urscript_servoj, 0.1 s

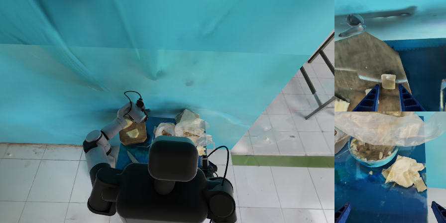R joints 47 -20 14 -143 -7 30 -88, 251 -215 89, 82 12 -56, 14 -99 -1, 103. L joints -59 41 -47 -74 47 71 50, 535 189 75, 40 0 -91, -4 -100 -1, 27. Camera -134 -2 1277, 53 1 -85, 5 -100 3
servoj([0.8210, -0.3511, 0.2439, -2.4941, -0.1155, 0.5318, -1.5315]) # right
rq_move(0) # right
servoj([-1.0280, 0.7180, -0.8239, -1.3001, 0.8254, 1.2461, 0.8689]) # left
rq_move(188) # left

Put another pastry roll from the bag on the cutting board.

servoj([-1.0512, 0.7531, -0.8044, -1.3660, 0.8518, 1.3086, 0.8505]) # left
rq_move(190) # left
